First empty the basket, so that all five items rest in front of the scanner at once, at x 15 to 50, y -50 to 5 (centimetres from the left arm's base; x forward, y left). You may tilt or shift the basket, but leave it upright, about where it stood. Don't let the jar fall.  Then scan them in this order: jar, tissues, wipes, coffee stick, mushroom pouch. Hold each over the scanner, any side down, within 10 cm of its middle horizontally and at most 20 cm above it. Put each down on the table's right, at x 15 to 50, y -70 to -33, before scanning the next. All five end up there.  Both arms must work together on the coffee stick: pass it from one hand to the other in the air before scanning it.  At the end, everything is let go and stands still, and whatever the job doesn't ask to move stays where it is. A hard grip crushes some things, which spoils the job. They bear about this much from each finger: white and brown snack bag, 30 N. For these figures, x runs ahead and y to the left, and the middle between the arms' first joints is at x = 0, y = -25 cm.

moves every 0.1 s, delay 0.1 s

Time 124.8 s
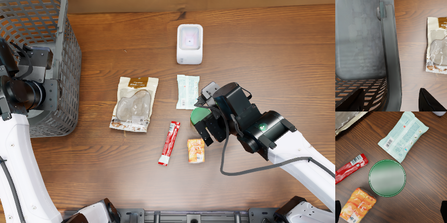C570 R520689316469585544580499560101 L421653321488588546599515496050

L501492506504500498500
L500494505503500499500
L500496504
L499499502
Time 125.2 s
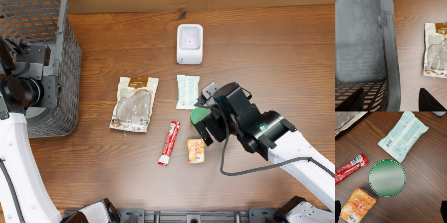C570 R520689316469585544580499560101 L422651322489587548599514497050

hold
hold
hold
hold
R498508503 L499511501500500500529
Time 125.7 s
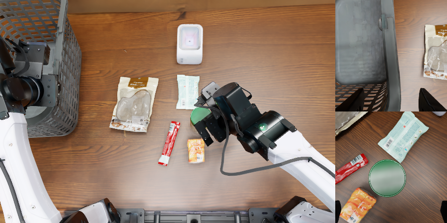C570 R520689316469585544580499560101 L421651323489586549599514497050

R496516505 L499521503500500500529
R493528508 L500537502497500499514
R493540506 L502545499497500499500
R498536500496500498500 L503531496
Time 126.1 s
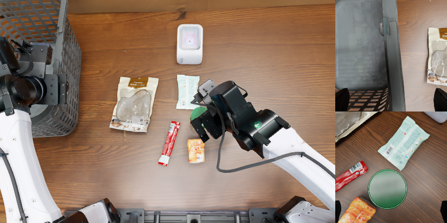C570 R517692320467583546580499560101 L420658327489586551599514498079

R500538499496501498500 L504526494
R498536503 L503521497
R500536500 L504520496
R503535497497501498500 L504514494
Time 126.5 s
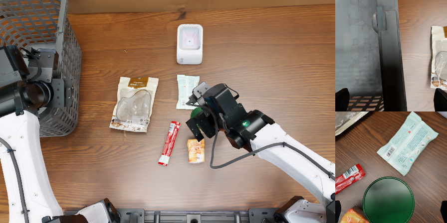C570 R515702323467583545580499560101 L419666328489586550599514498079

R502529498 L504507493
R502528498 L504505493
R503527497497501498500 L504505494
R504523496497501498500 L504505493
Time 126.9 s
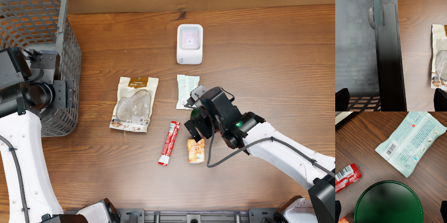C570 R514709324467583545580499560101 L420668328489586550599514498079

R504520496 L504504493
R504518496 L503502495
R504518496 L502501497
R504519496 L501501498
